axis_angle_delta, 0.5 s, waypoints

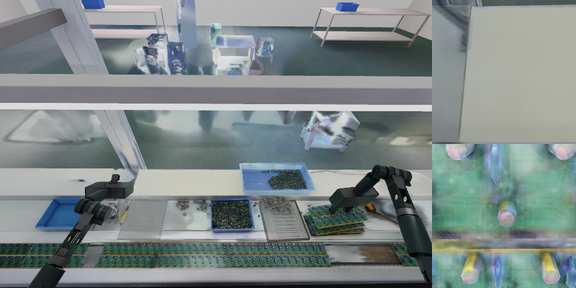R 493 -573 95, 0 1 -100, 11 -99 -1, 66. L 607 416 152, 75 2 -66, 0 -100 -3, 80. Base. Camera 106 -2 893, 71 -2 -70, -1 -100 1

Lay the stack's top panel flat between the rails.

right position: -13.2 -7.5 -2.1; rotation: 0.08 -0.64 -0.76 9.9; gripper: 5.5
left position: 0.0 0.0 0.0
